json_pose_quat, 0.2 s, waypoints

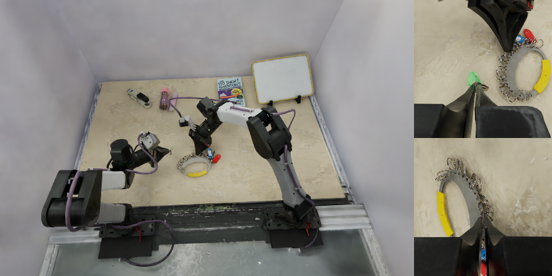R 296 45 31, -33 65 -68, 87 -6 -48, 2. L 279 168 83, 56 -79 -25, -82 -57 0, 2. Camera -149 13 879, 52 -2 -86, -4 -100 -1
{"right": {"position": [0.296, 0.045, 0.031], "rotation": [0.391, -0.725, -0.562, -0.076], "gripper": 0.002}, "left": {"position": [0.279, 0.168, 0.083], "rotation": [0.283, 0.701, -0.364, 0.544], "gripper": 0.002}}

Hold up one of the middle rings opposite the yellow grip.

{"right": {"position": [0.294, 0.045, 0.040], "rotation": [0.369, -0.741, -0.548, -0.121], "gripper": 0.000}, "left": {"rotation": [0.284, 0.701, -0.364, 0.543], "gripper": 0.000}}
